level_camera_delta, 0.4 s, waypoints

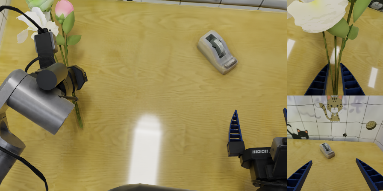R 255 757 193, -3 24 97, 100 -2 4, 102. L -192 834 321, -1 85 52, 97 -13 22, 25. Camera 920, 0 95 30, 100 0 0

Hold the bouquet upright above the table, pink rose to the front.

L551436463548510490475
